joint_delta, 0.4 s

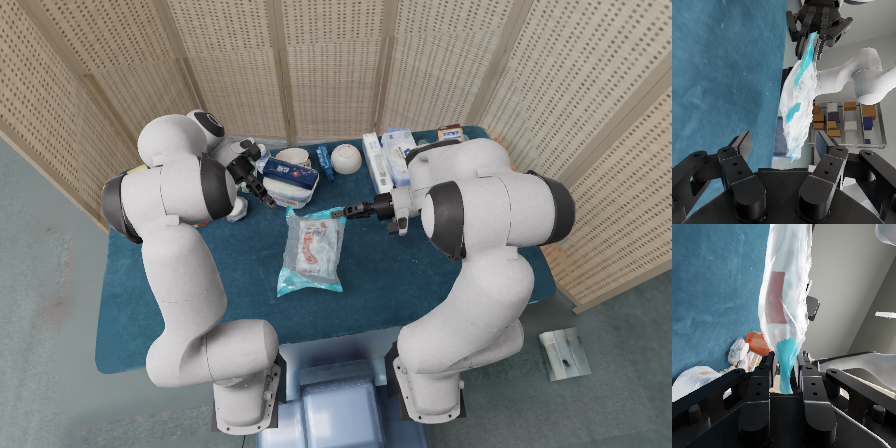R joints 8 9 -9 -147 82 97 50, 382 -22 206, -6 98 -19, -33 16 93, 20. L joints 7 30 2 -105 -34 74 30, 429 167 201, -67 -64 -38, -39 -14 91, 69. Camera -142 14 1173, 46 -3 -89, -5 -100 0

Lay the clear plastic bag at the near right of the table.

R416609438615339397498480 L537360557283484725603516
